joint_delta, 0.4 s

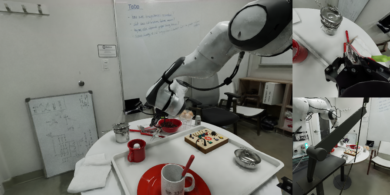R joints 4 76 8 -68 42 179 97, 826 89 96, 57 19 -80, 62 -73 27, 26. Camera 119 489 480, 86 -44 -26, -47 -88 -4

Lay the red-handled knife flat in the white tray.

R507539484554500476527501
